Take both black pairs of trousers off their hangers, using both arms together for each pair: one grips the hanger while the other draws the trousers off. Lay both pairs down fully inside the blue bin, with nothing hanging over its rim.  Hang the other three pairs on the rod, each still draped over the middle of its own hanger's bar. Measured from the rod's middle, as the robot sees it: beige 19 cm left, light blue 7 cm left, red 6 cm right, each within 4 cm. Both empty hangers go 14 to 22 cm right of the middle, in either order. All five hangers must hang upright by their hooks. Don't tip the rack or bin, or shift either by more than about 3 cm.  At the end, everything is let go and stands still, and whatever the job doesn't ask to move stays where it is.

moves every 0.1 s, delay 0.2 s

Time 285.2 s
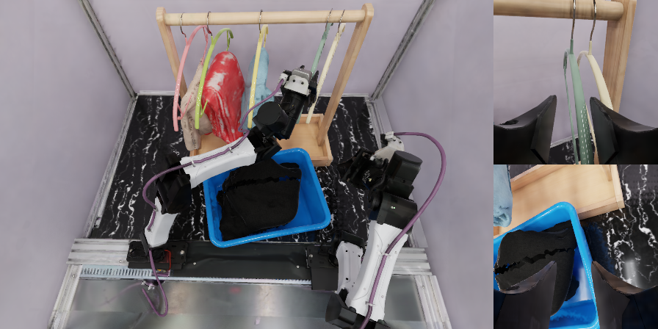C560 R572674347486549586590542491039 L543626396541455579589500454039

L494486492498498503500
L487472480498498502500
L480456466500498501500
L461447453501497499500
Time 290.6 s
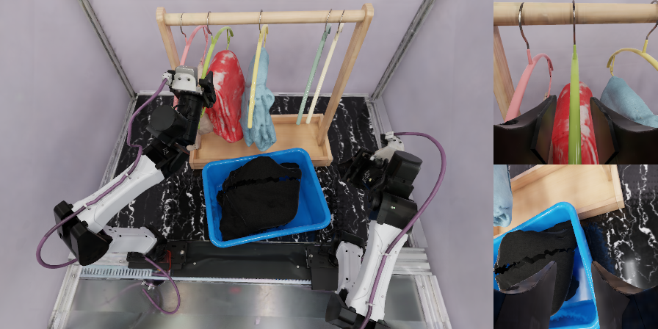C560 R572674347486549586590542491039 L472622391518465592598501481039

L504516505
L503515504498501501461
L503515504498501501461
L503515504498501502474
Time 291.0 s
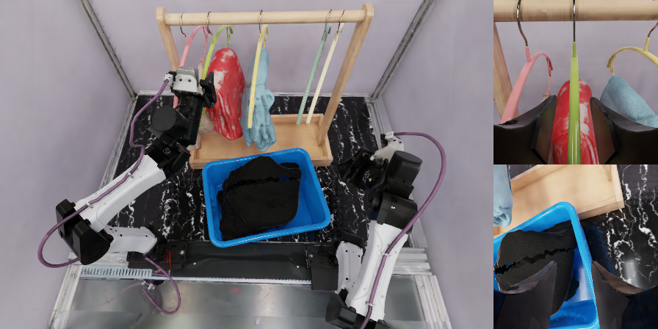C560 R572674347486549586590542491039 L472622391518464592598501481033

L502515504498501502490
L502514504498501502490
L502514504497501502490
L503509503496500503490
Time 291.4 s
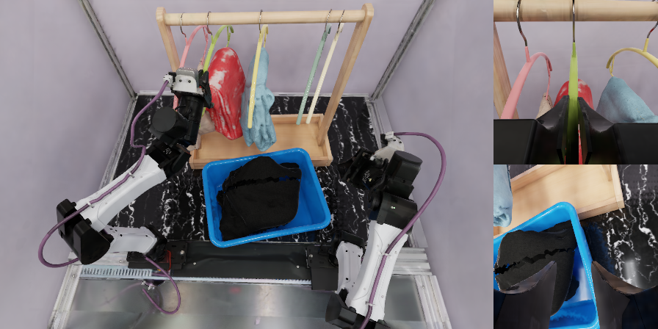C560 R572674347486549586590542491040 L472623392518463591598500480011

L503505502496500503490
L502500500497499504490
L501496498497499504490
L501492495497499503490
L500488492498499502490
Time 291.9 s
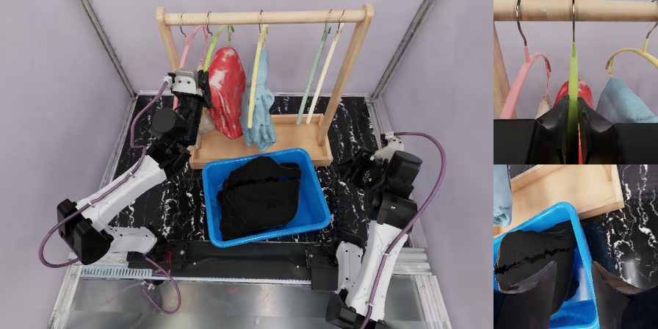C560 R572674347486549586590542491040 L472623392519463591598500480011

L498488493
L498488493
L498488493
L498489493
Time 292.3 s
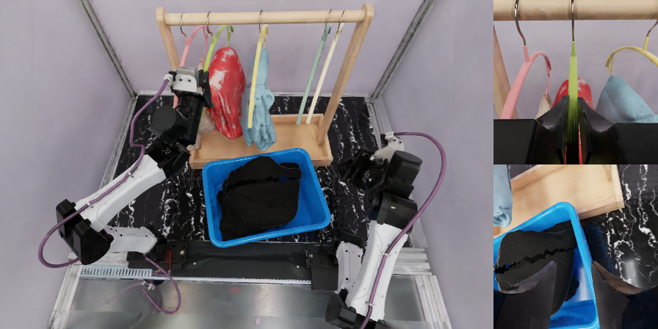C560 R572674347486549586590542491040 L472623392519465592598501480011

L498489493
L498489494
L498490495
L498491495
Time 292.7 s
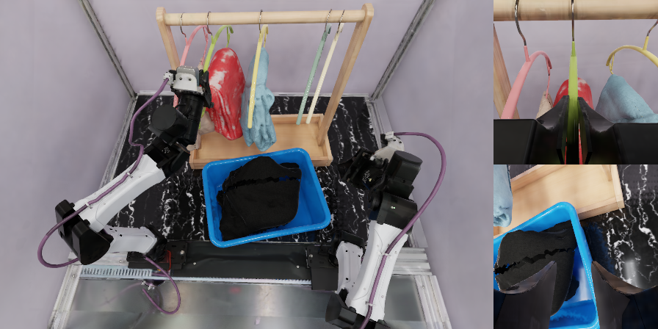C560 R572674347486549586590542491040 L472622391519466592598501481011

L498492496
L498492496503501499490
L498492496503501498490
L499492497503501498490
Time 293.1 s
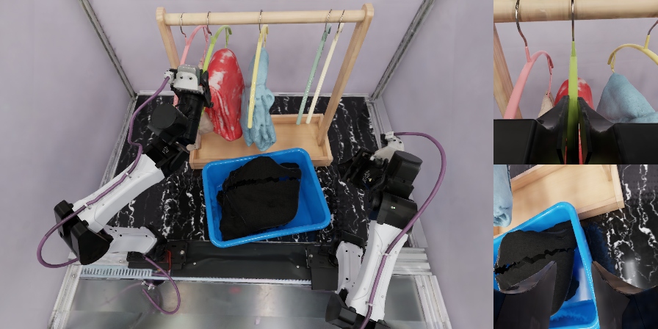C560 R572674347486549586590542491040 L472622391518467593598503482011

L499493497502501498490
L499494498
L499494498
L499494498
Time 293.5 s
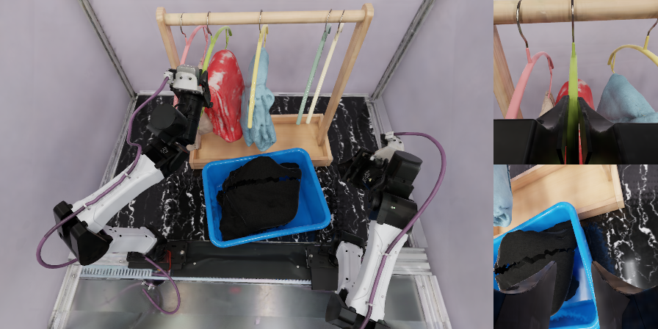C560 R572674347486549586590542491040 L472622391519467592598503481011

L499494498
L499495498
L499495498
L500495499
L500496499
L500496500
